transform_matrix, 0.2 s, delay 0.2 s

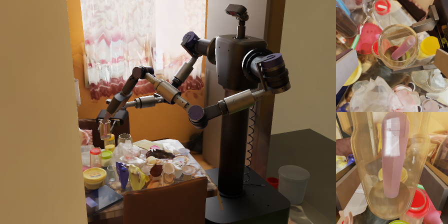R 716 -20 215, 46 86 -21, 88 -47 0, 59. L 699 1 287, 44 -35 -83, -62 -79 1, 80. Camera 978 1677 932, -32 -88 -34, -94 34 0
right matrix: 0.099 0.882 0.461 0.716 0.183 -0.471 0.863 -0.020 0.978 -0.001 -0.208 0.215; gripper: 0.059
left matrix: 0.654 -0.616 0.440 0.699 -0.504 -0.788 -0.353 0.001 0.564 0.009 -0.826 0.287; gripper: 0.080

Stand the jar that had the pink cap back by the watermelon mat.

right matrix: 0.102 0.881 0.462 0.717 0.180 -0.473 0.862 -0.022 0.978 -0.005 -0.207 0.215; gripper: 0.051
left matrix: 0.643 -0.624 0.444 0.714 -0.509 -0.781 -0.362 -0.010 0.573 0.007 -0.820 0.256
